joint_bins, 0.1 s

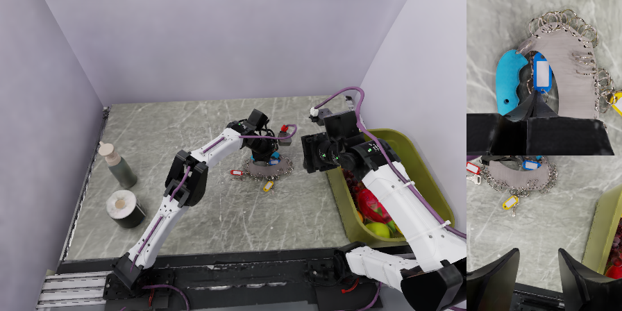R joints 16 64 67 -53 2 4, 266 -228 234, 63 15 -77, 22 -98 -1, 45. L joints -40 154 137 -41 29 38, 424 -136 21, 4 -67 -74, -100 -5 0, 0. Camera -141 19 881, 57 -2 -82, -6 -100 -2

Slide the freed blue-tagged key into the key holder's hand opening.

128 128 128 128 128 128 139 128 126 125 129 128 128 0
